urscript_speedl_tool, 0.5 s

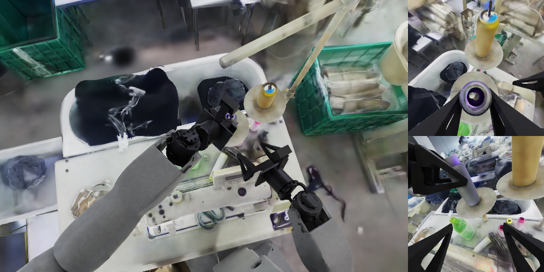R 145 704 138, -53 36 77, 84 31 44, 89. L 74 657 220, 58 64 51, 70 -6 -71, 42. Camera 1041, 0 97 26, 100 0 0

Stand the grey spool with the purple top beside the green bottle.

speedl(in_tool([0.000, 0.000, 0.000, 0.00, 0.00, 0.00]), a=5) # right
rq_move(2) # right
speedl(in_tool([0.146, -0.002, -0.130, 0.01, 0.01, 0.01]), a=5) # left
rq_move(154) # left
